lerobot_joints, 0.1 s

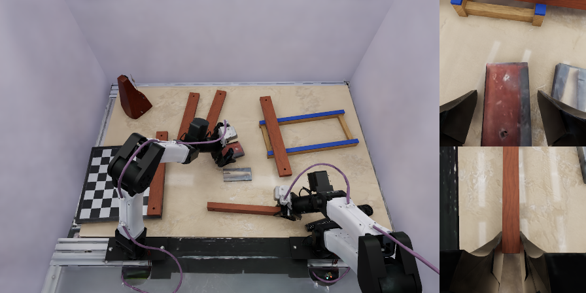R joints 6 56 11 -28 -54 -71, 122 -172 28, 8 83 -56, 100 -9 1, 20. L joints -31 116 59 22 35 24, 368 -16 41, 28 -83 -48, -95 -30 -2, 86. Camera -159 -1 963, 51 2 -86, 0 -100 -3
{"right_j1.pos": 5.6, "right_j2.pos": 56.3, "right_j3.pos": 11.4, "right_j4.pos": -28.3, "right_j5.pos": -54.4, "right_j6.pos": -71.2, "right_grip.pos": 23, "left_j1.pos": -31.1, "left_j2.pos": 115.9, "left_j3.pos": 58.8, "left_j4.pos": 21.5, "left_j5.pos": 35.1, "left_j6.pos": 24.1, "left_grip.pos": 99}

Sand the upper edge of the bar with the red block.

{"right_j1.pos": 5.1, "right_j2.pos": 56.4, "right_j3.pos": 10.4, "right_j4.pos": -27.6, "right_j5.pos": -54.9, "right_j6.pos": -71.8, "right_grip.pos": 0, "left_j1.pos": -31.4, "left_j2.pos": 116.1, "left_j3.pos": 58.3, "left_j4.pos": 21.7, "left_j5.pos": 34.8, "left_j6.pos": 23.6, "left_grip.pos": 100}
